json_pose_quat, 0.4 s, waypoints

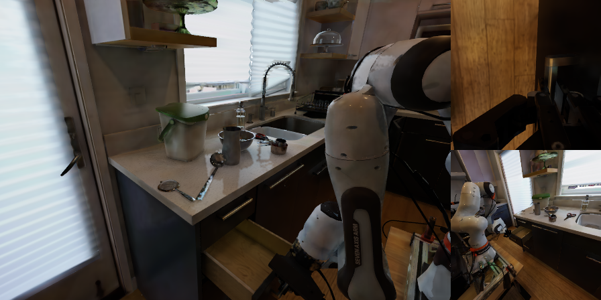R 349 185 -223, 26 3 -96, 97 -1 26, 14. Camera 173 661 417, 62 -69 -36, -74 -67 1
{"arm": {"position": [0.349, 0.185, -0.223], "rotation": [0.082, 0.702, 0.700, 0.105], "gripper": 0.014}}

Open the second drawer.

{"arm": {"position": [0.305, 0.183, -0.223], "rotation": [0.067, 0.707, 0.700, 0.075], "gripper": 0.000}}
